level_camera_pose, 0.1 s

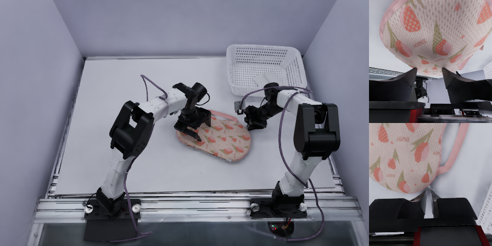R 278 923 502, -54 84 1, 3 1 100, 12. L 75 898 468, 24 97 -4, 53 -9 84, 75. Camera 954, 0 87 49, 100 0 0
R570731375446584501503501600012 L519724367524597496553491584075

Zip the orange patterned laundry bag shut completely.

R573731369442581505511501599000 L514730366515599493553498585076
